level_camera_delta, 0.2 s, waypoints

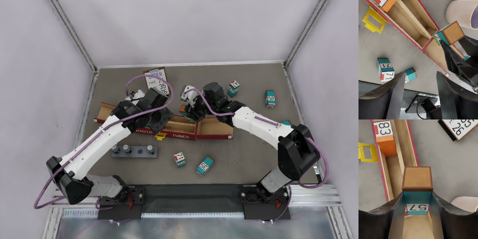R 7 795 484, -75 55 38, 38 -12 92, 35. L -81 725 400, 16 83 53, 68 -48 55, 49. Camera 965, -4 87 49, 100 5 0

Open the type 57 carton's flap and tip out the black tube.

R501500489483505485489 L532514487539525514499
